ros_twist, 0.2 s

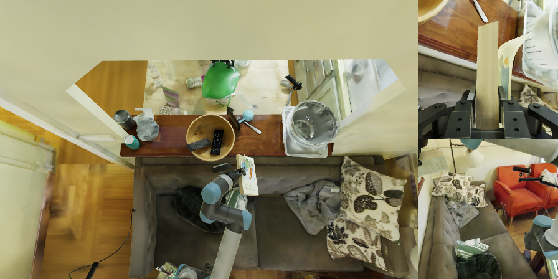R 610 190 1008, 67 -22 -71, 49 -59 64, 19. Camera 368 226 2268, 23 14 -96, 51 -86 0

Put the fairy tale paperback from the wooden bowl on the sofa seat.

twist: {linear: {x: -0.154, y: -0.178, z: -0.115}, angular: {x: 0.04, y: -0.06, z: -0.04}}
gripper: {position: 0.000}
